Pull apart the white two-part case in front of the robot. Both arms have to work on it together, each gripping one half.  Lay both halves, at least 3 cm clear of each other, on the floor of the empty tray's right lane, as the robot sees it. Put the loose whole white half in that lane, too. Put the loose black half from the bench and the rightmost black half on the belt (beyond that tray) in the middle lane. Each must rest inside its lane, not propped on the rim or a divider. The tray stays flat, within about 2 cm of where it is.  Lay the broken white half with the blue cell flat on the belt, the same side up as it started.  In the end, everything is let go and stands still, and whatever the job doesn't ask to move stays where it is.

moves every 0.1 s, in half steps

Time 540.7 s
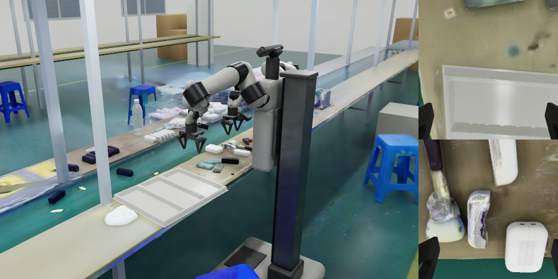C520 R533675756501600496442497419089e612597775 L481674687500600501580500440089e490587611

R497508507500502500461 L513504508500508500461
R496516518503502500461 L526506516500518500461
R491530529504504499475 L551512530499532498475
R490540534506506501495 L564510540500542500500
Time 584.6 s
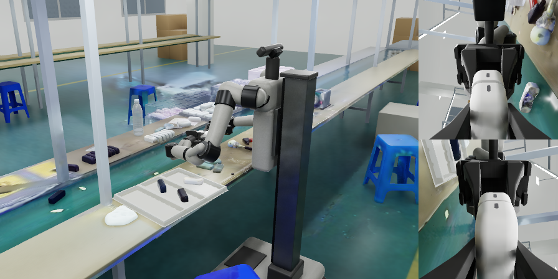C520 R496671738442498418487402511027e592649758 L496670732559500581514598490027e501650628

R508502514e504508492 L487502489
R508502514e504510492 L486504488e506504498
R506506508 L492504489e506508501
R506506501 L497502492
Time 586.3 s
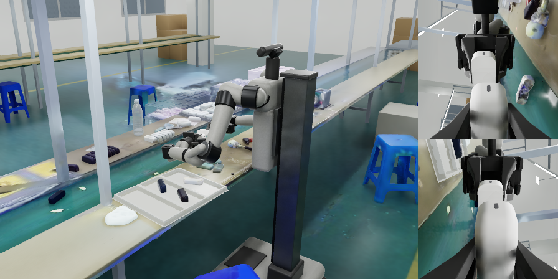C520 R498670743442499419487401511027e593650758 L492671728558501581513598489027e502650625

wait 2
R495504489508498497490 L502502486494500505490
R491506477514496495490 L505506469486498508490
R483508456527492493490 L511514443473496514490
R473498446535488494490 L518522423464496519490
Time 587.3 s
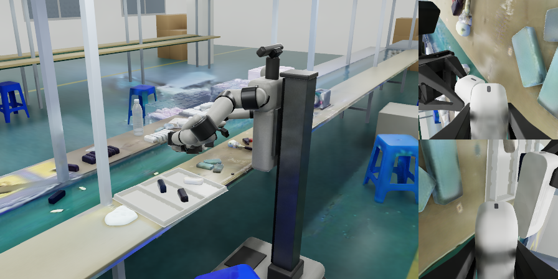C520 R491679719462550422473413458027e587640764 L495675700545550574492585447027e497611598

R454502405561480488490 L537538335425492537490e481196538
R451494398559478489490 L533534321419492541490e529244536
R451492398559476489490 L515522319421492547490e576310509
R448494397559476489490 L503514333426492548490e604374484
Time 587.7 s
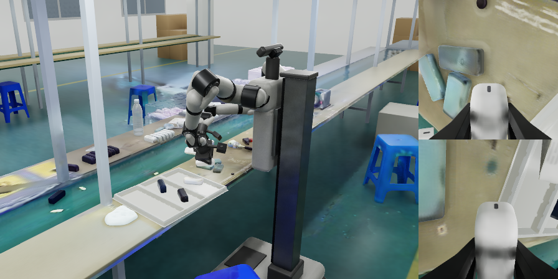C520 R484682698480582446475443422027e568634761 L504683669529585543482549415027e501573600

R449502401559478487490 L501508351434492548490e610416475
R451500398559478487490 L506508358434494545490e607438474
R451498398556478489490 L499520392448496537490e566474482
R453496398552478490490 L488532429464498529490
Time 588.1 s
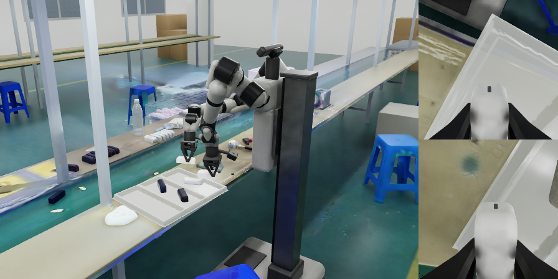C520 R476686680496598483485483403027e543626746 L506687644504600506478507403027e517563596

R467514420539484492490 L491546467482498516490
R477528438528490494490e437458402 L505552484492498503490
R487540472518494497490e465470439 L504546495
R490540493507498500490 L503538498
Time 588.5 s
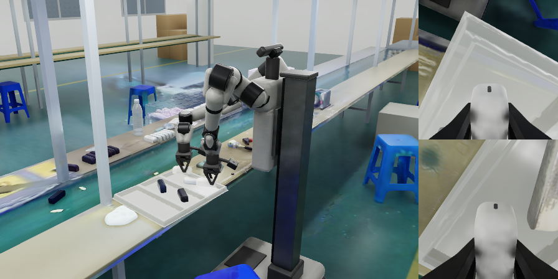C520 R472693670500600500492500400027e531621729 L505695641500600502479501402027e512569596

R490528497 L502528499e491530494
R500528497 L502522499e496526495
R501518492 L490510503
R503514493 L485502511
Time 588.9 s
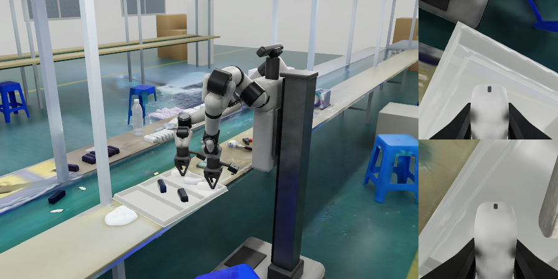C520 R471698671500600500490500400027e531621727 L506699640501600501479501402027e511573595

R502508496
hold
hold
hold
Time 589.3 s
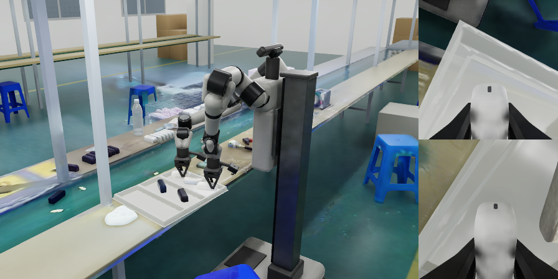C520 R471699671500600500490500400027e531622726 L506699640500600501479501402027e511573595

hold
hold
hold
hold
R500500500500500500520 L499500498500500500520
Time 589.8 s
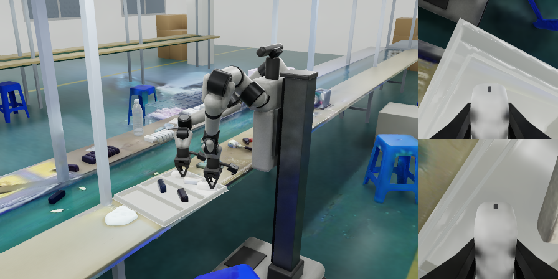C520 R471699670500600500491500400027e531622726 L506699640500600501479501402027e511573595

R500500500500500500520 L499500498500500500520
R500500500500500500518 L499500498500500500518
hold
hold
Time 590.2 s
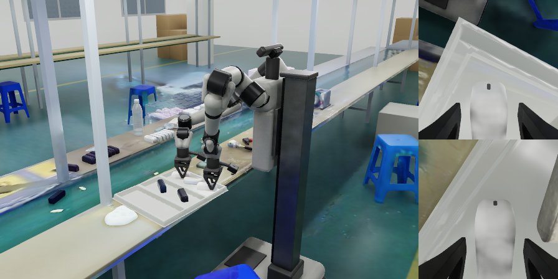C520 R471699670500600500491500400045e531622726 L506699640500600501479501402045e511573595

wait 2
R500488500 L500486500
R500474500 L500474500
R498452501 L501454502
R497434502 L502440503
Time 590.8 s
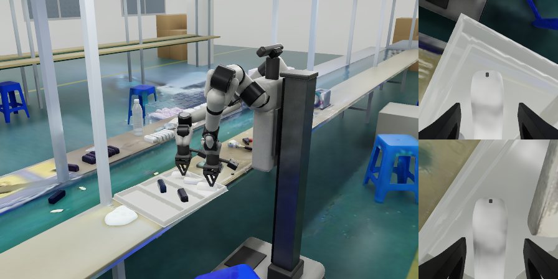C520 R472693669501600500492500400045e531620728 L506693640500600501479501402045e516568595

R501418514 L496424495
R508412524 L491416487e595452485
R512428533e505434548 L481428484e590470484
R515446534e505428541 L475442486
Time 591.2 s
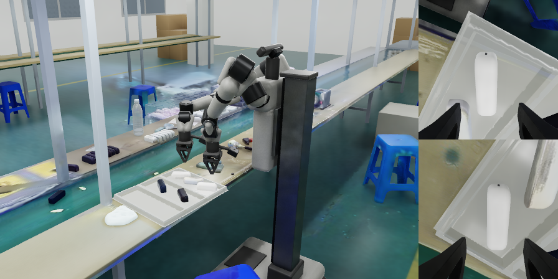C520 R475679673501600499492499400045e532613735 L505679639501600501478501402045e531560593

R509462530 L477462482
R507468520 L491472487
R504482509 L496484495e523504491
R500490503e501478504 L498492501e514508492
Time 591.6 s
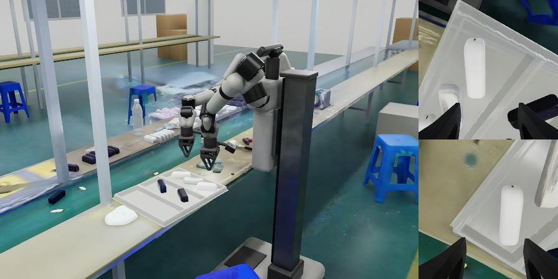C520 R476675676501600500492500400045e533607739 L503674636500600501480501402045e537558592

R500492500e498480501
R498494501
R499496498
R499496498
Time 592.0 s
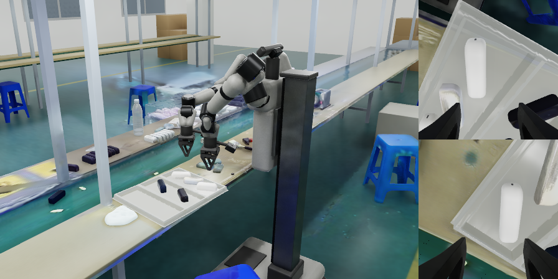C520 R476674676500600500492500400045e533605739 L503674636500600501479501402045e537559591

hold
hold
hold
hold
